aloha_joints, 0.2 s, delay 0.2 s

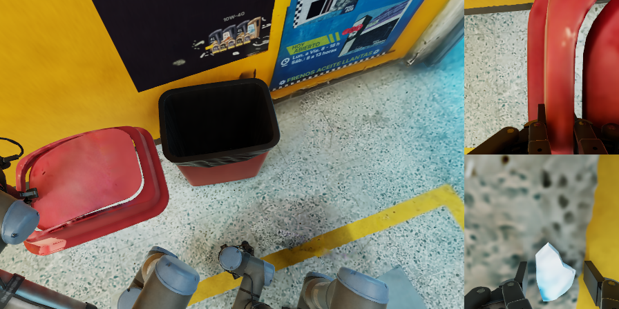R joints -12 -92 -143 -35 90 133, 202 -1 11, 0 0 -100, -83 -56 0, 56. L joints -18 -71 -76 -111 88 42, 238 586 553, 11 19 -98, 50 -86 -11, 20. Camera 139 -19 1381, 38 6 -92, 16 -99 0
[-0.307, -1.234, -1.320, -1.937, 1.527, 0.729, 0.22, -0.216, -1.609, -2.495, -0.611, 1.566, 2.315, 0.64]

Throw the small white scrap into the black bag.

[-0.307, -1.234, -1.320, -1.937, 1.527, 0.729, 0.00, -0.216, -1.621, -2.499, -0.598, 1.566, 2.315, 0.64]
